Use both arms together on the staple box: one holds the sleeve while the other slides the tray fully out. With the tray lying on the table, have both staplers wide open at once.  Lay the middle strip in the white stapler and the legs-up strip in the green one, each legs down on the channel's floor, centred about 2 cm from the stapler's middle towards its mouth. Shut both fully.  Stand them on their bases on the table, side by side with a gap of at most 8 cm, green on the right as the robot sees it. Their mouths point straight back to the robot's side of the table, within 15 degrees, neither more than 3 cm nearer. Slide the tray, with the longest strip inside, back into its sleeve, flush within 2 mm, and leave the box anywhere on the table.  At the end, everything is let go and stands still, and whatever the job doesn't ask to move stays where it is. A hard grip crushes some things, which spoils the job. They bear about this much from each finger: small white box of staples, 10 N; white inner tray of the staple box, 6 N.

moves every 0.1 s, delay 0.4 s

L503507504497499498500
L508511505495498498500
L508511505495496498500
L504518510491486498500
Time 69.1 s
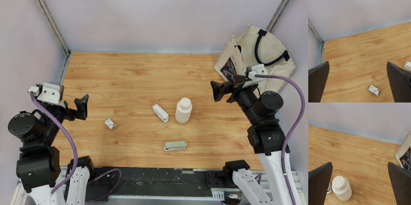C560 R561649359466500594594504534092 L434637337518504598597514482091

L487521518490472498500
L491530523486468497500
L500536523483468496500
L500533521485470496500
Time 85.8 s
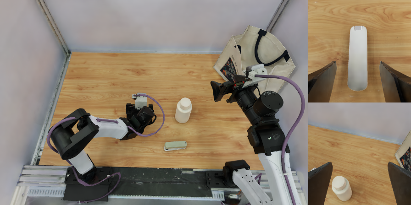C560 R561649359466500594594504534092 L480733367499553585600505499069

L504491500502501496500
L504491500502501496500
L504492501502501497500
L503495501
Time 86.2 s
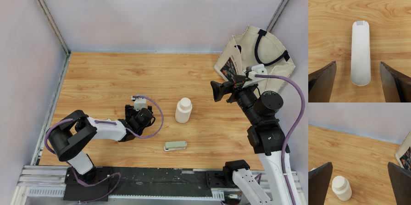C560 R561649359466500594594504534092 L479733366499554584600505498069

L502498500
hold
hold
L500500501500500500460
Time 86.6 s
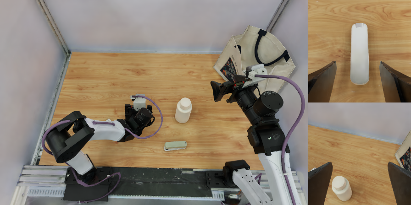C560 R561649359466500594594504534092 L480731366501552585600503498069

L500500501500500500460
L500500501500500500463
L499500500500500500490
L499500500500500500492
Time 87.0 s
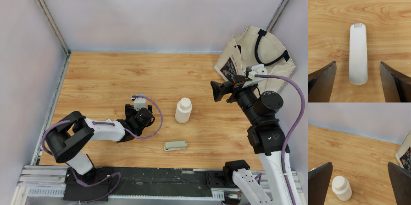C560 R561649359466500594594504534092 L481731366501552585600502497057

L499500501500499500493
L499500501500499500493
L499499501497500500490
L499497502494500500490
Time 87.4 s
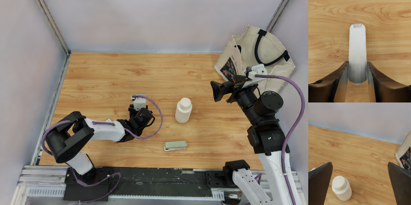C560 R561649359466500594594504534092 L481731366501552585600502497029

L500495503489500501490
L502493504485500501490
L502491506479499501490
L501490506474499501490
L500490506471499501490
L498495503468500502490
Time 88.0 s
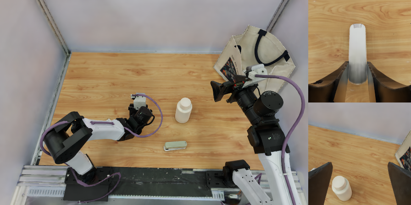C560 R561649359466500594594504534092 L481730366502557582600503496029

L496502499466500504490
L495504497465501504490
L496503497465501504490
L495501497465501504490
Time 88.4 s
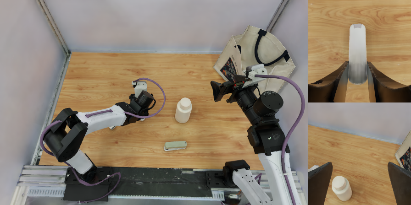C560 R561649359466500594594504534092 L483723372503573568600500497028

L495501497466501504490
L494501494469501504490
L493502491472502503490
L493502489474502503490
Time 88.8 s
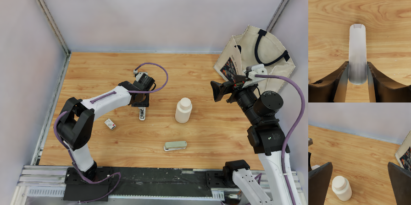C560 R561649359466500594594504534092 L483723376501589545600500497028

L493500491476502503490
L494500494476501503490
L493500493479501503490
L492501490483501503490
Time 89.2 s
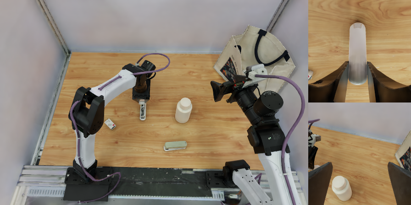C560 R561649359466500594594504534092 L483723379500597523600501497028

L492501485487501503490
L492501485490500503490
L494501489492500502490
L495501492494500501490
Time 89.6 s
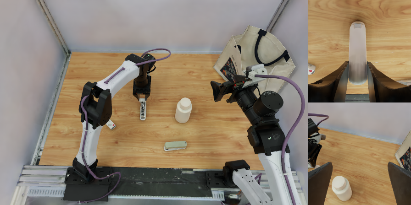C560 R561649359466500594594504534092 L484722382500599510600501496028

L496501494495500501490
L497501496496500501490
L498501497
L499501498
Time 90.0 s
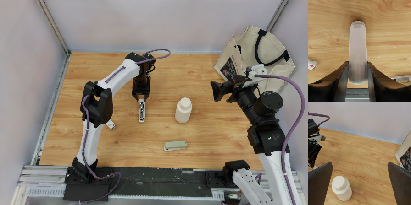C560 R561649359466500594594504534092 L483722379498600505600502495028

L499501498
L499502499
hold
hold
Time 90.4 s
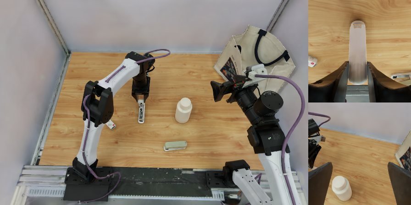C560 R561649359466500594594504534092 L482722379498600502600502495028

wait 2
L500501500501500500540
L500501500501500500540
L500501500501500500533
hold
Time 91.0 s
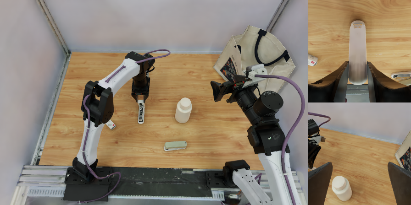C560 R561649359466500594594504534092 L482722378498600501600503495028

hold
hold
L501498501
L501498501509500499500
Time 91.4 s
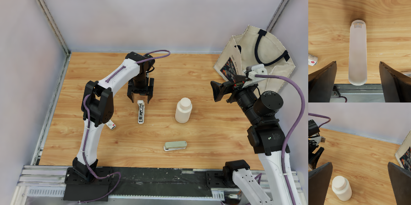C560 R561649359466500594594504534092 L482723378497600500600503495068

L501497501517500499500
L501493501524500499500
L505484509532499497500
L510481516536499496500
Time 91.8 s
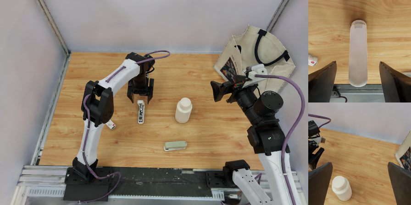C560 R561649359466500594594504534092 L482724378497600501600503495068

L510484518536498496500
L509487520535497496500
L509488520535497496500
L509486520536497496500
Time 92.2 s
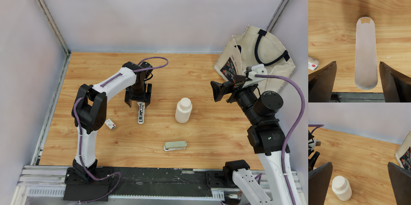C560 R561649359466500594594504534092 L479725373496599514600505494068

L509483521537497495500
L510480521537497495500
L509479522537496494500
L509477522537497494500
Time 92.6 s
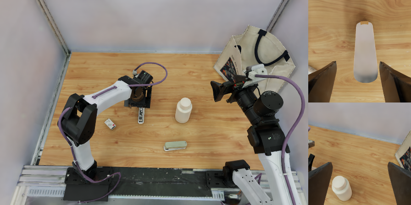C560 R561649359466500594594504534092 L479726372498592540600505494068

L509477520537497494500
L509475520530497495500
L510474520523497495500
L509473520516496495500
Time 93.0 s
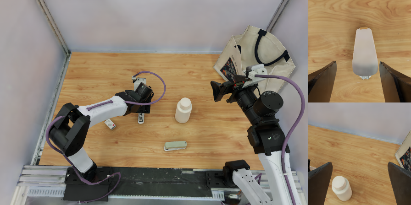C560 R561649359466500594594504534092 L479726372500578563600505494068

L506478515512497496500
L504483510508498497500
L504485508507498498500
L503488506505498498500
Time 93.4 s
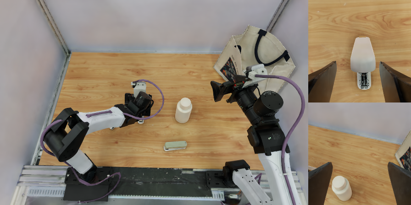C560 R561649359466500594594504534092 L480725374501563577600504495068

L503491503504499499500
L502494502
L501496501
hold
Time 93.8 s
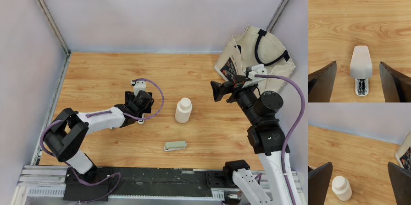C560 R561649359466500594594504534092 L480722376501559581600503497068

hold
L501501500499500500460
L501501500499500500460
L501501500499500500464
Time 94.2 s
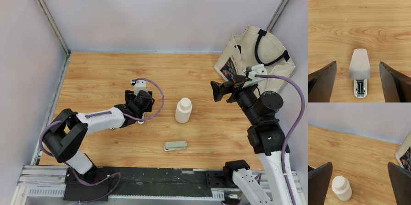C560 R561649359466500594594504534092 L481720377501556583600502498068

L501501500499500500491
L501501500499500500492
L501500500499500500492
L500500502497500500490
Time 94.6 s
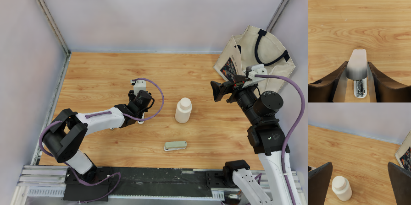C560 R561649359466500594594504534092 L481720377501556583600502498029

L501500503494500500490
L501500506490500500490
L503501508486501499490
L501505511480500499490
L499509511475500500490
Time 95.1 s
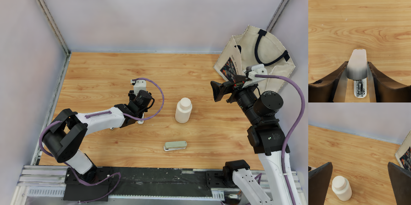C560 R561649359466500594594504534092 L481719376500557582600503497029

L499512509472501500490
L499515505470501501490
L498517501468501501490
L498518499467501501490
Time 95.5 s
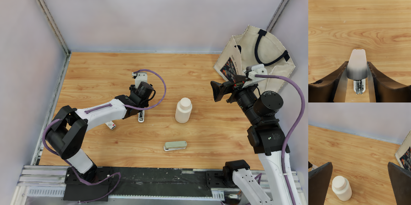C560 R561649359466500594594504534092 L482717381500565576600503497029

L497518498467501501490
L496518496467501501490
L495516490474501501490
L495516488475501501490
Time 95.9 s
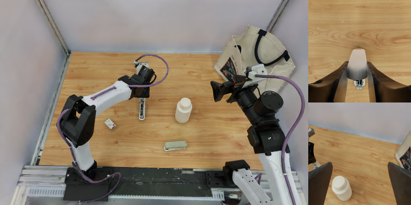C560 R561649359466500594594504534092 L483717388499581559600503497029

L494515487476501501490
L497512493477501500490
L495514495477501500490
L493515491476501501490
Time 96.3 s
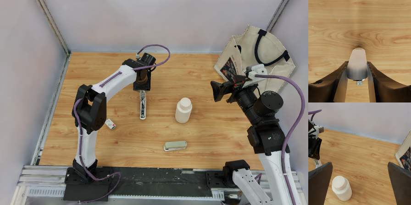C560 R561649359466500594594504534092 L483720391498593537600503497029

L493513489476501501490
L493512487478501501490
L492510483482501501490
L492507480486501501490
